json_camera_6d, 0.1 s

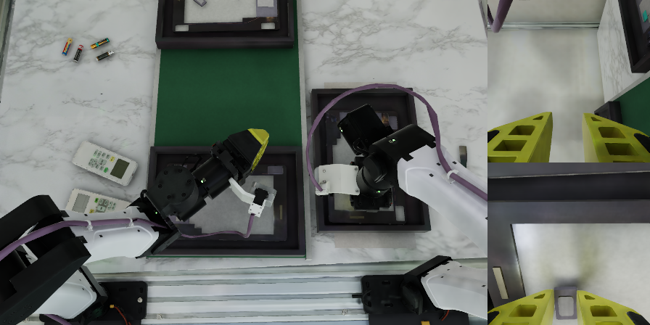R 229 61 833, 3 31 95, 3 -95 31, 15. L 33 -43 737, 77 -61 20, 0 31 95, 20. Camera 856, -3 -30 -95
{"right": {"position": [0.229, 0.061, 0.833], "rotation": [-0.999, -0.023, 0.040, 0.034, -0.952, 0.306], "gripper": 0.015}, "left": {"position": [0.033, -0.043, 0.737], "rotation": [0.643, 0.728, -0.236, -0.004, 0.311, 0.950], "gripper": 0.020}}

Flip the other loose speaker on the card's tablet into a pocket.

{"right": {"position": [0.226, 0.041, 0.782], "rotation": [-0.996, -0.072, 0.054, 0.085, -0.951, 0.297], "gripper": 0.009}, "left": {"position": [0.056, -0.059, 0.748], "rotation": [0.643, 0.728, -0.236, -0.003, 0.311, 0.950], "gripper": 0.020}}
